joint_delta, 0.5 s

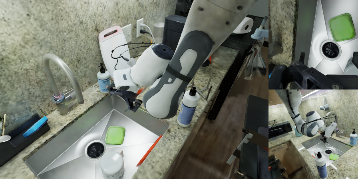R joints -4 45 2 -118 -4 194 -91, 681 -7 275, 51 1 -86, -86 -2 -51, 86. Camera 369 401 795, 37 -66 -65, -87 -49 0

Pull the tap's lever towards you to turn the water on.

R498503498507498519499501
